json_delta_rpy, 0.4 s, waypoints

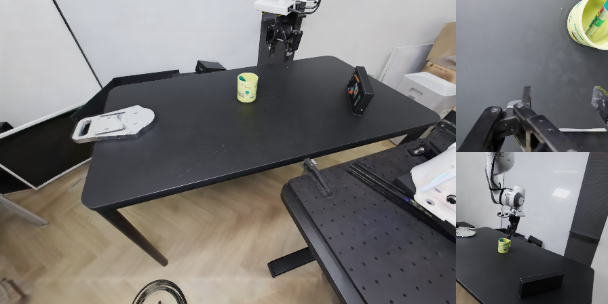R 592 117 174, -6 7 -100, 95 30 -4, 68. Camera -55 535 457, 65 -21 -73, -32 -95 -2

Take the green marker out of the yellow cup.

{"arm": {"position": {"x": 29.9, "y": 58.0, "z": -16.6}, "rotation": {"roll": -2.7, "pitch": -2.4, "yaw": -6.2}, "grip": 0.64}}
